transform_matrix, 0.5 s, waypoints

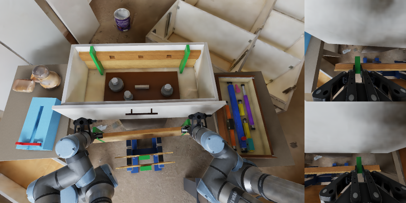R 352 -220 597, 40 5 -91, 12 -99 0, 18. L 283 312 596, 30 4 -95, 13 -99 0, 18. Camera 148 6 1476, 37 -1 -93, 4 -100 2
right matrix: 0.908 0.123 0.401 0.352 0.112 -0.992 0.053 -0.220 0.405 -0.003 -0.915 0.597; gripper: 0.018
left matrix: 0.944 0.131 0.302 0.283 0.126 -0.991 0.036 0.312 0.304 0.004 -0.953 0.596; gripper: 0.018

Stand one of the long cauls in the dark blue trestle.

right matrix: 0.908 0.123 0.401 0.352 0.112 -0.992 0.051 -0.220 0.404 -0.002 -0.915 0.595; gripper: 0.000
left matrix: 0.943 0.123 0.310 0.283 0.117 -0.992 0.039 0.312 0.312 -0.001 -0.950 0.596; gripper: 0.000
